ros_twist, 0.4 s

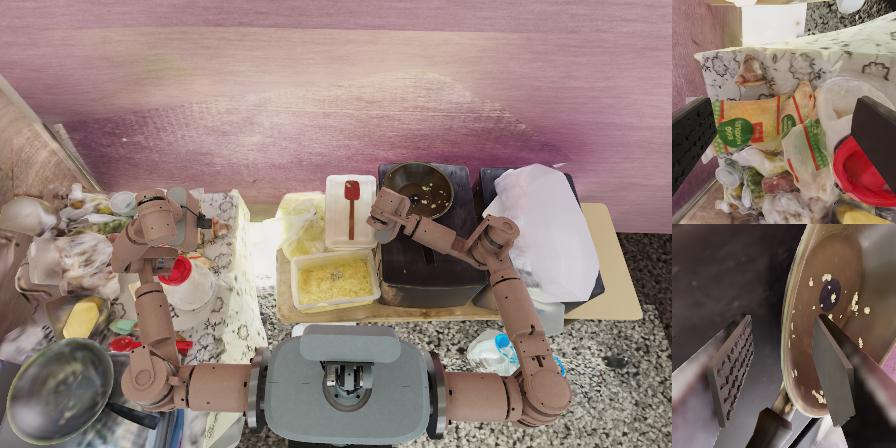R 593 -182 309, 52 -34 -78, 70 -35 62, 34. L 423 424 484, 26 3 -96, -96 -8 -26, 82. Camera -94 19 1506, 48 2 -88, 3 -100 0

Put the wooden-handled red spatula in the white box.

right_twist: {linear: {x: -0.024, y: 0.015, z: 0.034}, angular: {x: 0.00, y: 0.00, z: 0.00}}
right_gripper: {position: 0.034}
left_twist: {linear: {x: 0.000, y: 0.000, z: 0.000}, angular: {x: 0.00, y: 0.00, z: 0.00}}
left_gripper: {position: 0.082}
